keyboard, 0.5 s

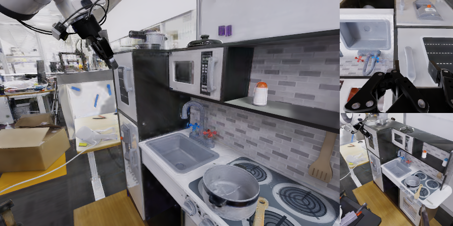R -208 14 630, 39 88 25, -55 0 84, 53. Camera 323, -1 30 95, 100 2 0

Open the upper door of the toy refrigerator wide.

> d28 f37 w19 x19
